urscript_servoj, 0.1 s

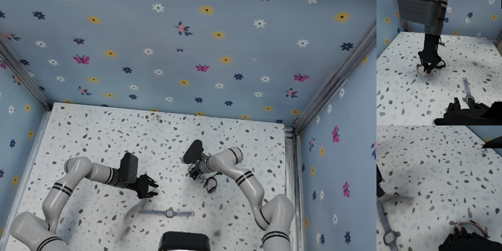R joints 59 112 -106 -49 -125 -69 151, 420 -19 63, 13 34 -93, 87 -49 -5, 8. L joints -28 -84 110 72 79 74 -101, 317 123 135, -1 -69 -72, -100 -4 5, 24. Camera 39 3 1305, 43 1 -90, 5 -100 2
servoj([1.0262, 1.9608, -1.8502, -0.8631, -2.1863, -1.2041, 2.6403]) # right
rq_move(223) # right
servoj([-0.4930, -1.4612, 1.9229, 1.2547, 1.3729, 1.2838, -1.7541]) # left
rq_move(158) # left

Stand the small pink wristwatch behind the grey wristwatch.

servoj([1.0189, 1.9458, -1.9124, -0.8931, -2.1374, -1.2068, 2.6091]) # right
rq_move(255) # right
rq_move(161) # left
